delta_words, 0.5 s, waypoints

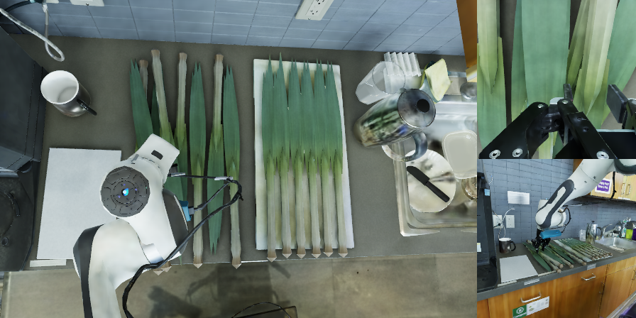R -98 818 113, -1 97 23, -98 3 -20, 41. Camera 998, 14 97 18, 99 -14 0

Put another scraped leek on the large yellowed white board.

R left 3 down 11 near 1 tipaway 1 tipleft 2 open 1
